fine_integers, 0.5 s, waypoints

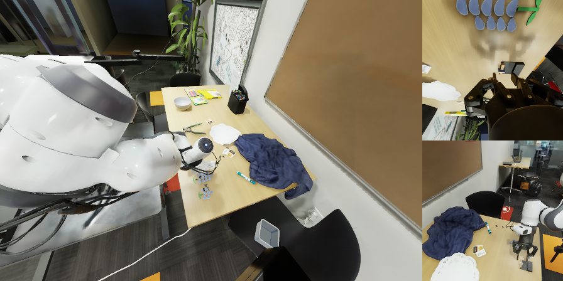R 395 -33 46, -1 45 -89, -100 -1 1, 48. Camera 250 -507 754, 33 61 -73, 92 -37 10
39460,-3344,4576,-19706,19579,4789,4822

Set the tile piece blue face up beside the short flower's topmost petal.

39520,-3399,2005,-19378,19834,4714,4841
